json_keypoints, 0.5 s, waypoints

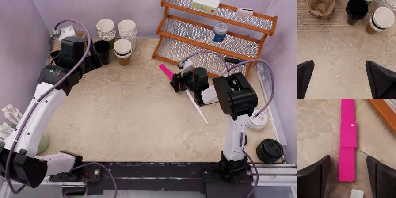R 457 -128 19, 74 54 -39, 58 -81 -1, 58. L 345 258 295, 82 19 -54, 31 -94 14, 86. Camera -181 7 971, 48 0 -88, 1 -100 0
{"right": {"points": [367.9, -192.7, 66.1, 434.6, -96.5, 19.2, 479.9, -159.8, 18.4]}, "left": {"points": [246.8, 235.1, 360.2, 361.3, 207.6, 302.2, 328.6, 307.6, 287.6]}}

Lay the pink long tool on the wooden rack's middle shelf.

{"right": {"points": [367.7, -190.2, 65.6, 435.9, -95.6, 18.9, 479.0, -156.1, 18.4]}, "left": {"points": [246.9, 235.1, 360.4, 361.3, 207.6, 302.4, 328.7, 307.6, 287.8]}}
